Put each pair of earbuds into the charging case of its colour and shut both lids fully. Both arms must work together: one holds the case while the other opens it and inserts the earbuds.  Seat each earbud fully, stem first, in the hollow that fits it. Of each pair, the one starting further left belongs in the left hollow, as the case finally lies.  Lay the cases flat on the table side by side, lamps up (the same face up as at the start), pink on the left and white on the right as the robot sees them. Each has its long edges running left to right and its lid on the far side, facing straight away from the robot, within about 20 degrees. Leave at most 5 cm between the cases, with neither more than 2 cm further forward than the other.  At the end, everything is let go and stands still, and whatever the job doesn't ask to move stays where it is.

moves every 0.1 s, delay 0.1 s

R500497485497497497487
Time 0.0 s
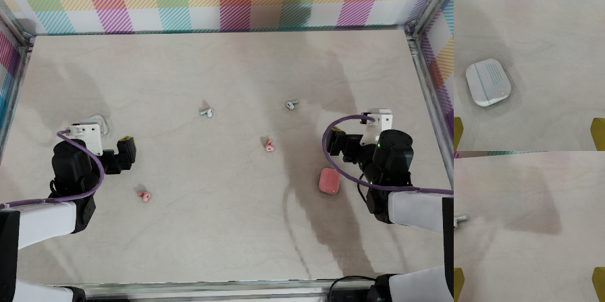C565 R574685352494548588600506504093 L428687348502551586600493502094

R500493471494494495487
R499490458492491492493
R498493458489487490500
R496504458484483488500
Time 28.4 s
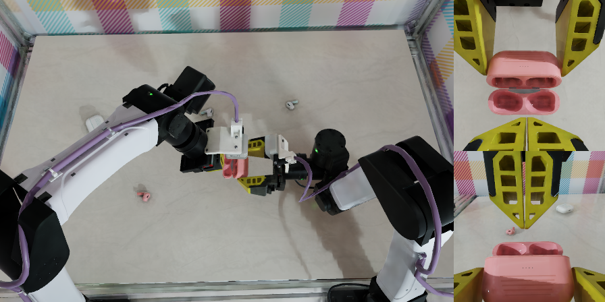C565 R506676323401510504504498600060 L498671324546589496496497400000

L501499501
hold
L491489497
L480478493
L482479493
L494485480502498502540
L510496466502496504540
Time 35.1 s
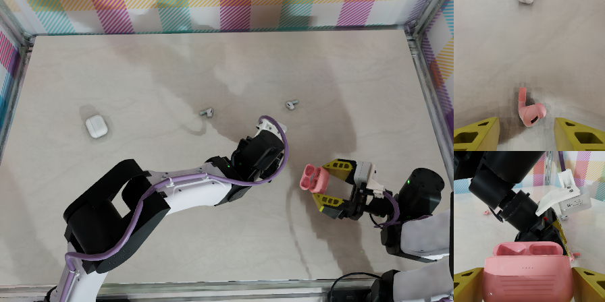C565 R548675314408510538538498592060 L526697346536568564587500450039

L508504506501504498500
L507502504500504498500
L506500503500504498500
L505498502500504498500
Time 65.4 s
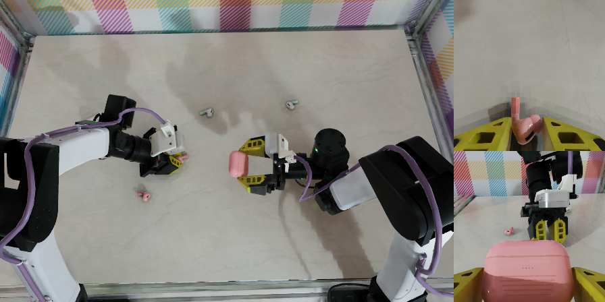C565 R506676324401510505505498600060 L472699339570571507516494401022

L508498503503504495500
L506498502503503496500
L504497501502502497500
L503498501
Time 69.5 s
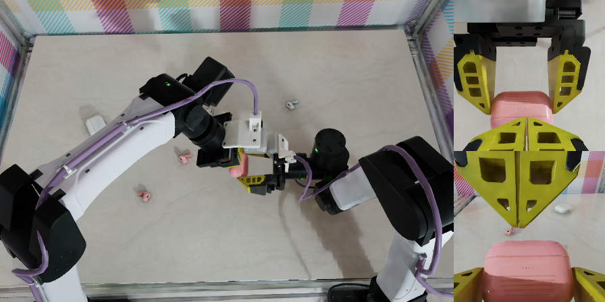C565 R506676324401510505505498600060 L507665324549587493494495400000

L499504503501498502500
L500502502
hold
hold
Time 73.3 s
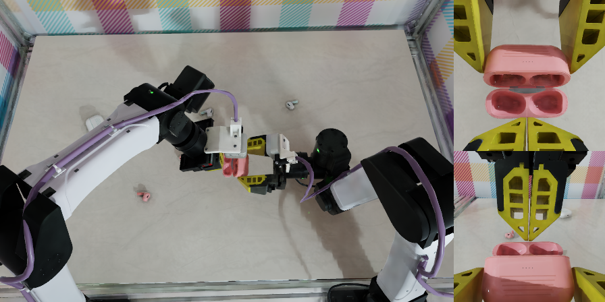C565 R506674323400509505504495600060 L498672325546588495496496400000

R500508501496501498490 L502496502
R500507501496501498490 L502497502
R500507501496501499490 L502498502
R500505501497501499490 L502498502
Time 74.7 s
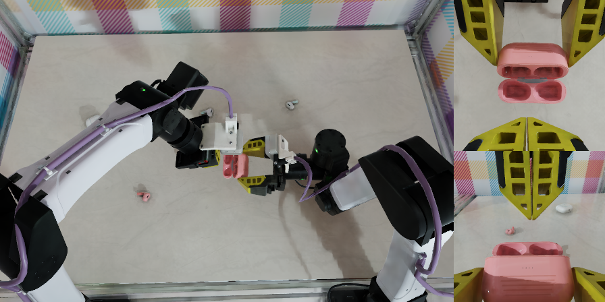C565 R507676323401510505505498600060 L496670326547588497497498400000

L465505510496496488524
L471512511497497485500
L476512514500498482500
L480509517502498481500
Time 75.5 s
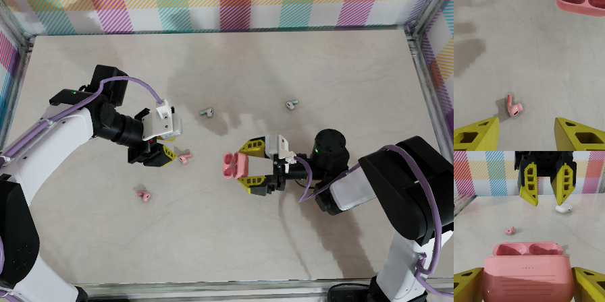C565 R507676323401510505505498600060 L471675336566575505513495401040

L499524509502501490500
L503526506501502493500
L503529503499502494500
L501528503499502495500
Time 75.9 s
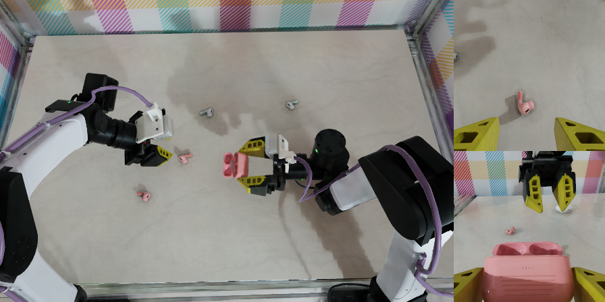C565 R507676323401510505505499600060 L469680338571570509514499401040

L500525502499501495500
L500523501498501496500
L500521501498501496500
L500521501497501496500
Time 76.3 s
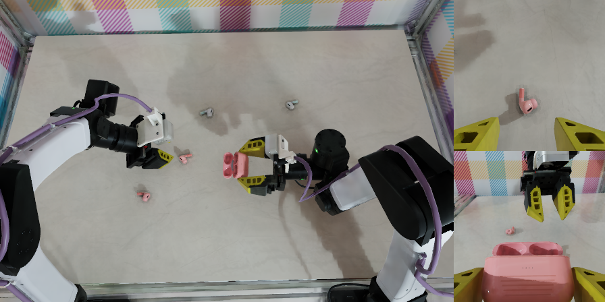C565 R507676323401510505505499600060 L469684339572569510514500401040

L500522499497501496500
L500522498497501496500
L501519497497501496500
L501515498497502497500
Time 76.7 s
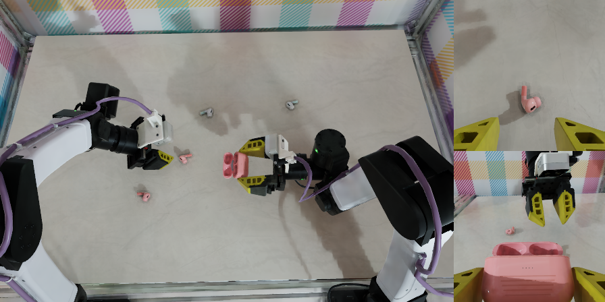C565 R507676323401510505505499600060 L468687339573568511514500401040

L501513498497502497500
L501513498496501497500
L501512498496501497500
L501512498496501497500
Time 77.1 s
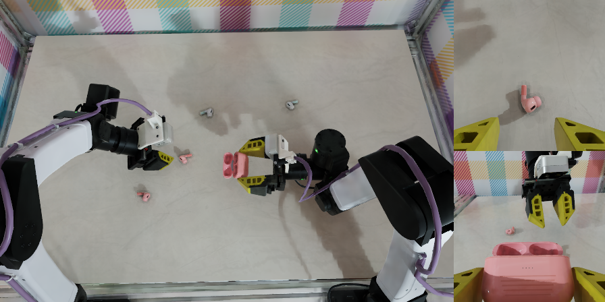C565 R507676323401510505505499600060 L468688339573568510514500401040

L501510498497501497500
L501505499
hold
hold
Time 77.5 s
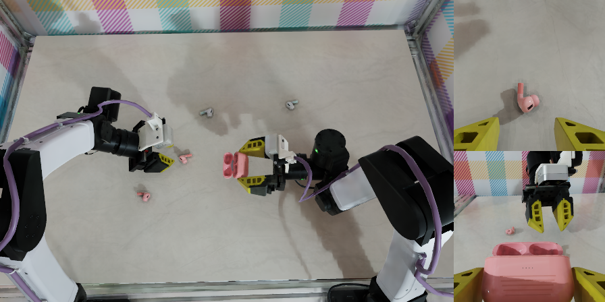C565 R507676323401510505505499600060 L469690339575566508513497401040

hold
hold
L499502499
L499502499
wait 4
L504507500500502501500
L508513501500503501500
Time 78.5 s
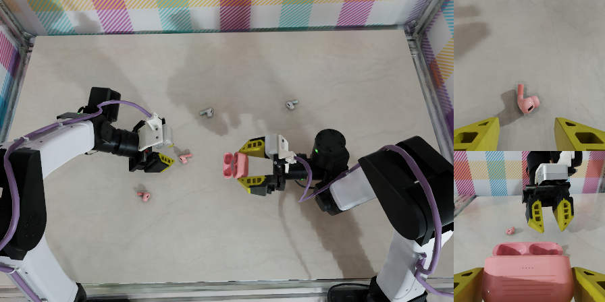C565 R507676323401510505505499600060 L469690339575566508513497401040

L509514501500504501500
L510511503
L512506504503502500500
L512504505503502500500
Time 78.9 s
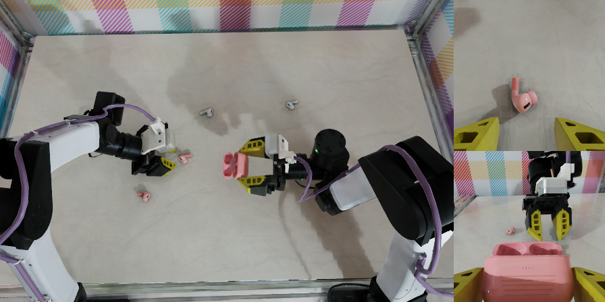C565 R507676323401510505505499600060 L469696339575566505511494401040

L511505504
L508505502
L509504502
L509505502
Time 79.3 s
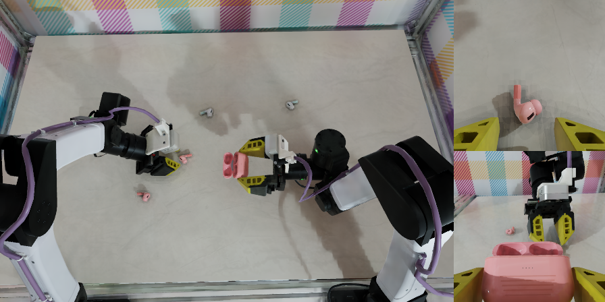C565 R507676323401510505505499600060 L471697339575566505509497400040

L509506501
L507505500
L506503500
L505501500
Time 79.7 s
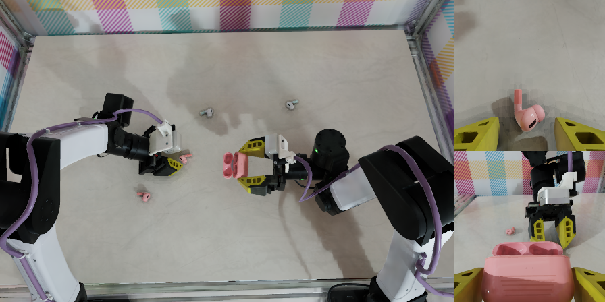C565 R507676323401510505505499600060 L473699340575566505509498400040

L505501500
L504501499
L504501499
L503501499
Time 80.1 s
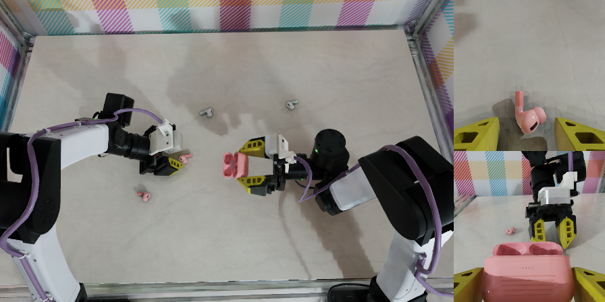C565 R507676323401510505505499600060 L473698340575565505509498400040

L501501500
hold
L499501501
L499501501
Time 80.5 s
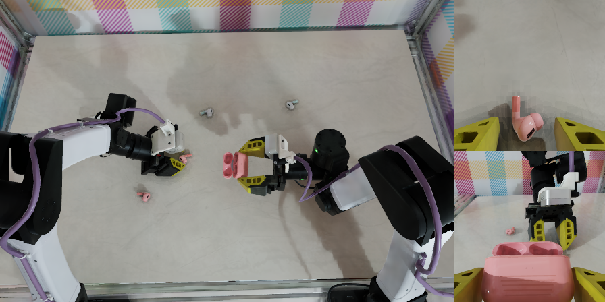C565 R507676323401510505505499600060 L474698340576565505509496400040

L499501501
hold
hold
hold
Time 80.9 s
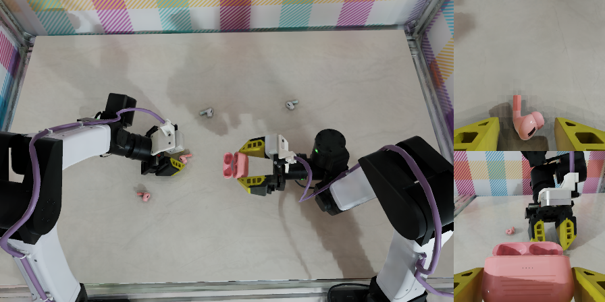C565 R507676323401510505505499600060 L474699340575566505510497401040

hold
L501501500
L503501500
L502501500
hold
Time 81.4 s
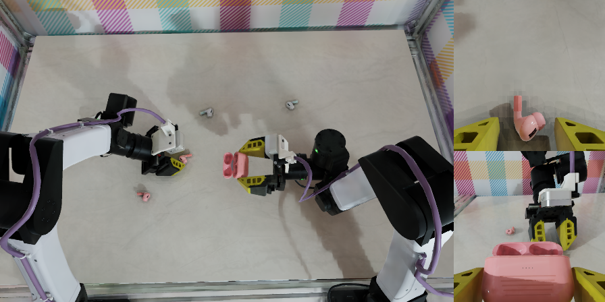C565 R507676323401510505505499600060 L474699340575566505509497400040

L500501500500499500494
L500501500500499500494
L500501500500499500488
L500500500500500500488
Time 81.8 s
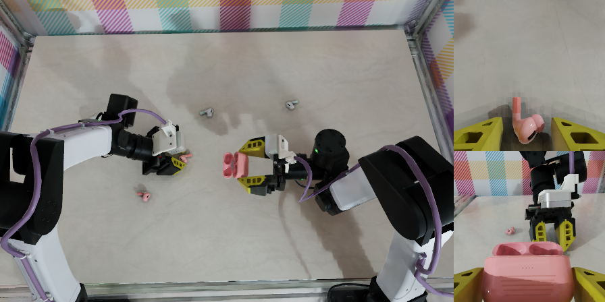C565 R507676323401510505505499600060 L474699340575566505510497401033

L500499501500500500488
L500499500500500500488
L500500500500500500488
L500499500500500500488
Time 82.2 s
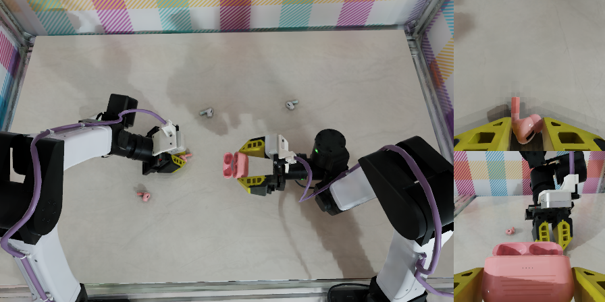C565 R507676323401510505505499600060 L474699340575566506510497401022

L500499500500500500494
L500500500500500500494
L500500500500500500494
L500500500500500500504
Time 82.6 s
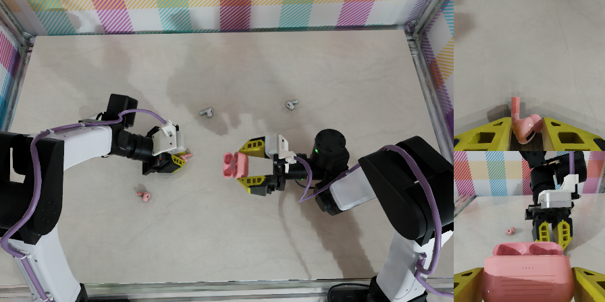C565 R507676323401510505505499600060 L474699340575566506510497401022

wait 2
L500493500
L500486500
L501474500
L501461501
L512445493500501505500
L522432488501503510500
L532428479500504515500
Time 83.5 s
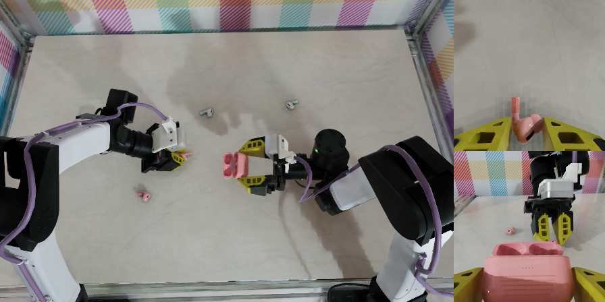C565 R507676323401510505505499600060 L476693339573568504509496400022

L533432472499503518500
L527439468498500520500
L523443467498498521500
L509458477498497516500
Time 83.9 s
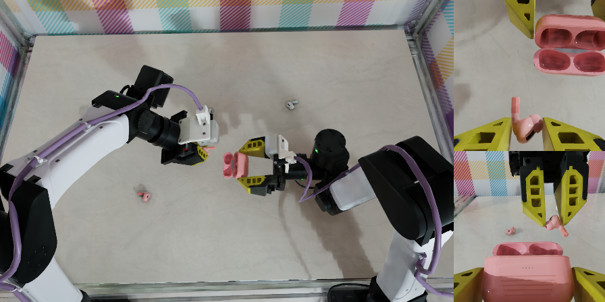C565 R507676323401510505505499600060 L490675333564577501501500400022

L497473487499496510500
L492490493499496506500
L496497498500498504500
L503497499
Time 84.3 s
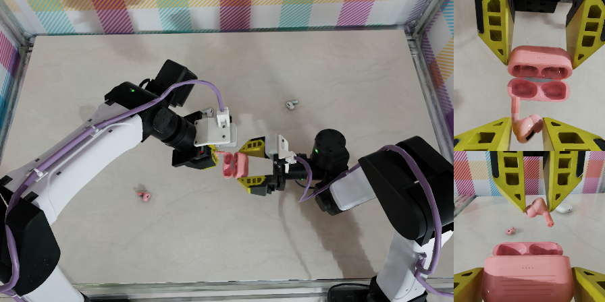C565 R507676323401510505505499600060 L495668328554584499501497400022

L503496500
L506498500502501500500
L506499501
L506501502502502500500
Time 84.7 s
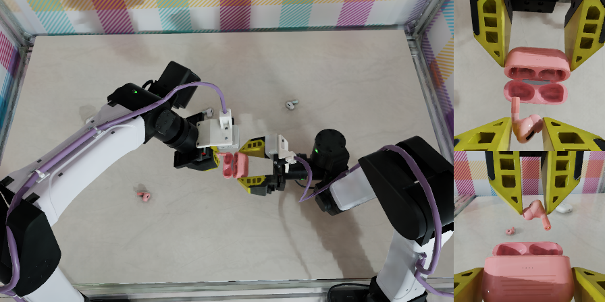C565 R507676323401510505505499600060 L496668327553585498501497400022

L508503503
L509504504
L509503505503502499500
L507501506503501499500
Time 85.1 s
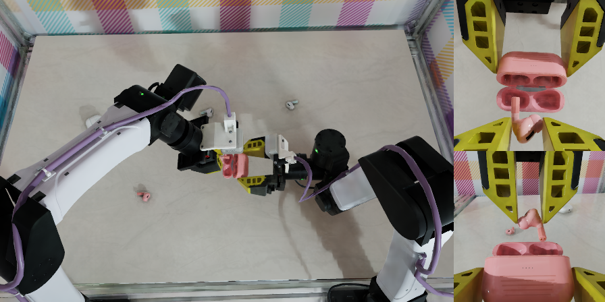C565 R507676323401510505505499600060 L498670326553585497499497400022

L505499507
L503498506
L503497506
L503496506
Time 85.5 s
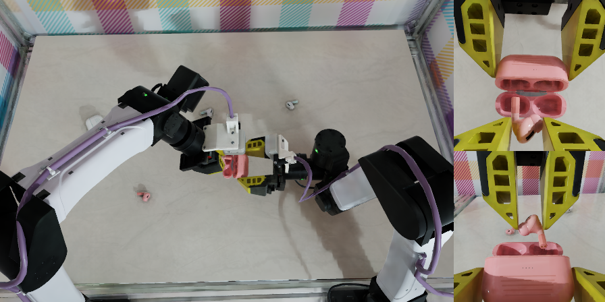C565 R507676323401510505505499600060 L499671326553585496498497400022

L503496506
L503497505
L502497505
L502497504
L502497503
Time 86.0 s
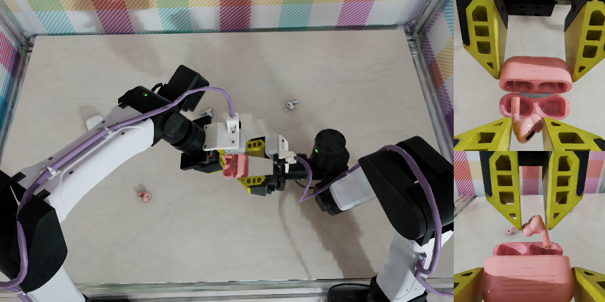C565 R507676323401510505505499600060 L499671327553585497499498400022

L501497502
hold
hold
hold
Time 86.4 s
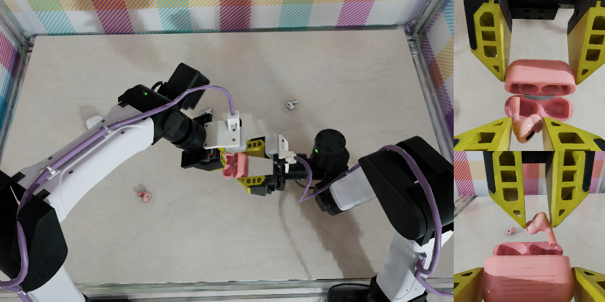C565 R507676323401510505505499600060 L500670327553585498499499400022

hold
L502502499
L505504499500502500500
L507505499
L508506500
L506503500
L503501501
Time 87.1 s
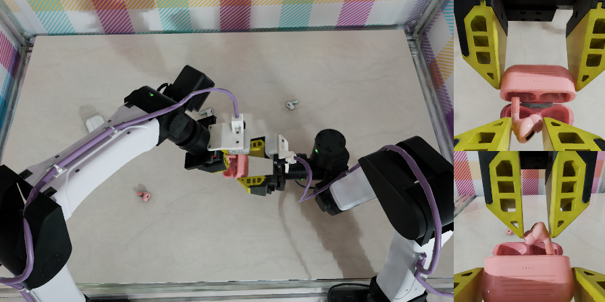C565 R507676323401510505505499600060 L501672327553585497497498400022

L501499502
hold
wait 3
L502500503502500499500
L503500506503500498500
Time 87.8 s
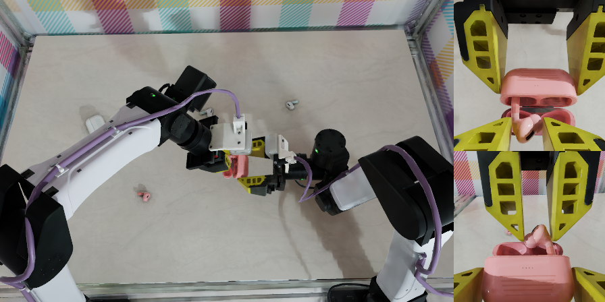C565 R507676323401510505505499600060 L502671327553585497496499400022

L502500505
L501501503
L501501503
L504502502
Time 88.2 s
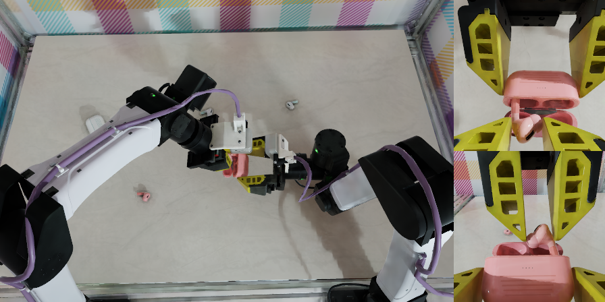C565 R507676324401510506506498600060 L503671328554584499497501400022

L507503502501501498500
L507503502
L509503501502502498500
L510502500502503498500
L510501499502503498500
L508501499502502498500
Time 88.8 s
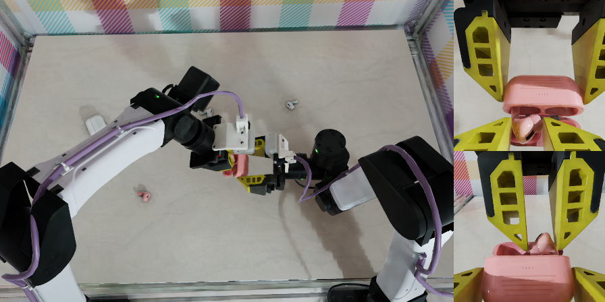C565 R507676324401510506506498600060 L504673328554584499496502400022

L505500499
L503499499
L502499499
L503499499
L502500499
L502500500
L502500499
L502500499
L502500500
L502500500
L502500500
hold
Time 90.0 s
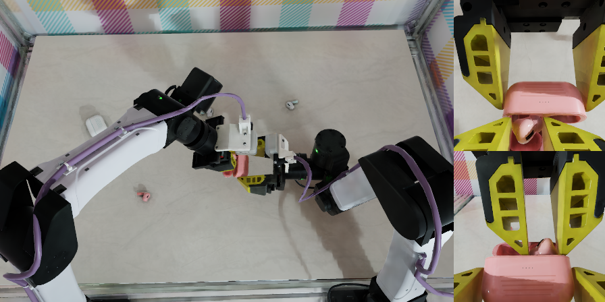C565 R507676324401510506506498600060 L505673328554584499495502400022

hold
L502499500
hold
L501499499
L501498499500500499514
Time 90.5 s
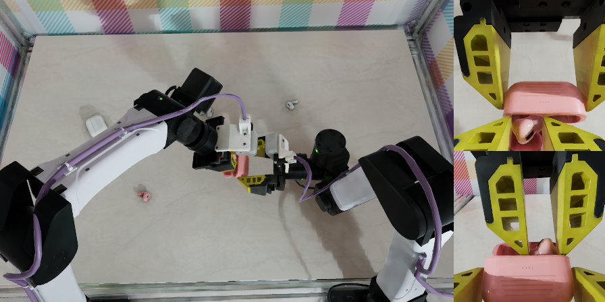C565 R507676324401510506506499600060 L505673328554584499495503400022

L501499499500500499507
L501498499
R499498503 L501498498
R499498503 L501498498
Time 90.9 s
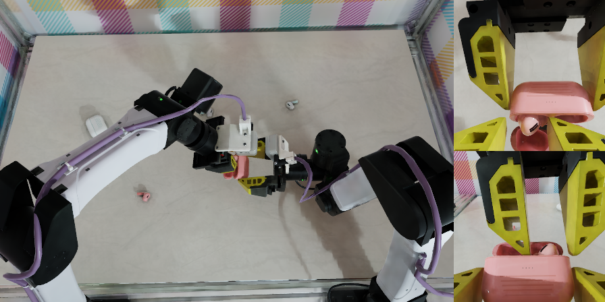C565 R507676323401511505505500600060 L505673329555584500495504400029

R499498503 L501498498
R499498503 L501498498
R499498503 L501498498
R499498503 L501498498
R499498503 L501498498
R499498503 L500498498
R499498503 L496495499
R499498503 L491492499
R499498503 L482486499
R500498503 L474480500
L464478498498500501500
R502502501 L455479496497499504500
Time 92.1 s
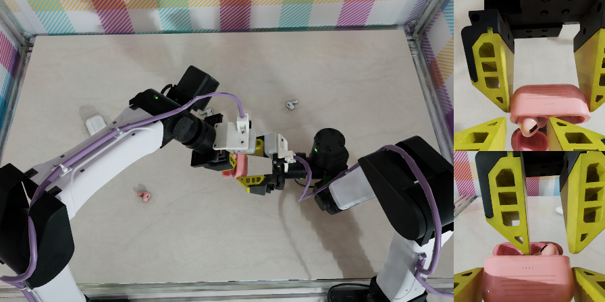C565 R506675323401510504504497600060 L505670329558582501493506400029

R503504500 L446493491496496511511
R503504500 L443506484495494516511
R503504500 L446515480494494519507
R503503500 L442524480494493523500
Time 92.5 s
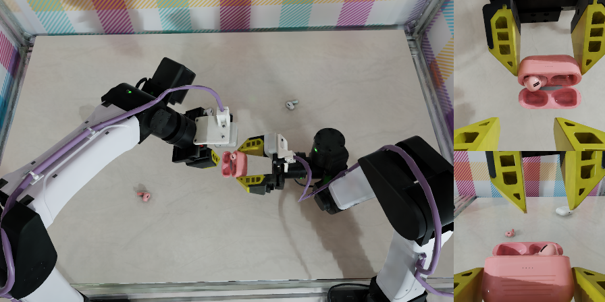C565 R506675323401509504504497600060 L497666330558582503495508400039

R502503500 L439527483494491525500
R502503499 L439525485495491525500
R501503499 L438524484495491525500
R501503499 L436524484496491526500
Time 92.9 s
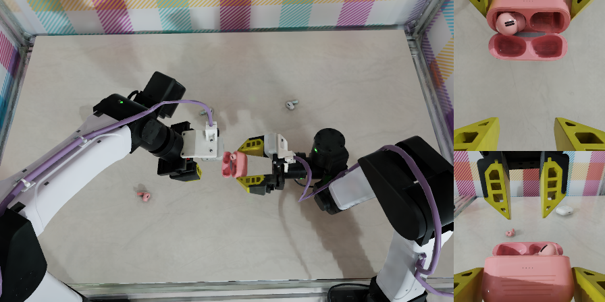C565 R506675323401509504504497600060 L487673325546589502499503400039

L438522483496492525500
L437522482495492526500
L438521482495493526500
L439520482495493526500
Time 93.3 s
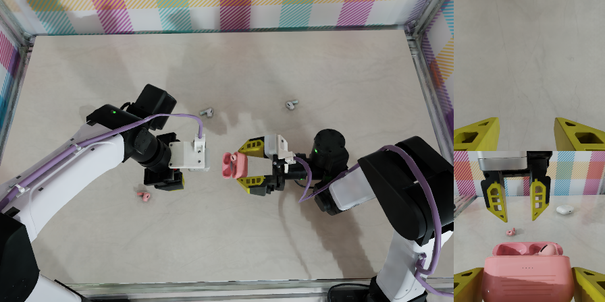C565 R506675323401510504504498600060 L477679322532595504504502400039

L448514484495494522500
L452510485495495520500
L454507485495495519500
L454508483495495518500
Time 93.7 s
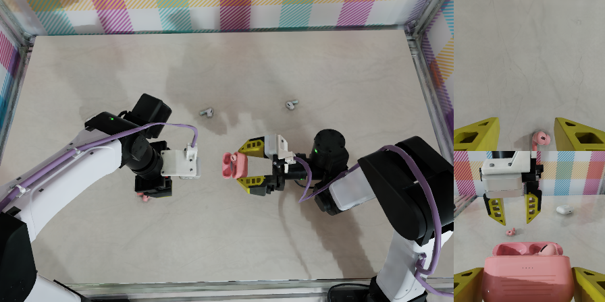C565 R506676323401510504504498600060 L468685320520598504508502400039

L456507483495496518500
L459505484495496517500
L462503486495496516500
L463503486495496515500
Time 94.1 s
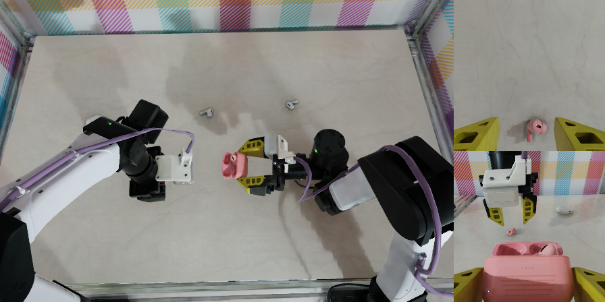C565 R506676323401510504504498600060 L463688319512599503510502400039

L463503486495496515500
L463503485495496515500
L465501487495496514500
L468499488495496512500
